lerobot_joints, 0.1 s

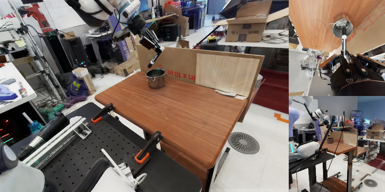R joints 48 25 -31 -115 -38 137 110, 627 93 178, 29 -54 -79, 88 47 0, 15. Camera 161 -337 359, 52 66 -55, 71 -68 -14
{"j1.pos": 47.8, "j2.pos": 25.4, "j3.pos": -31.2, "j4.pos": -114.7, "j5.pos": -38.3, "j6.pos": 136.5, "j7.pos": 110.2, "grip.pos": 18}

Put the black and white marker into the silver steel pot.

{"j1.pos": 48.9, "j2.pos": 26.2, "j3.pos": -32.1, "j4.pos": -113.8, "j5.pos": -39.0, "j6.pos": 135.4, "j7.pos": 111.3, "grip.pos": 0}
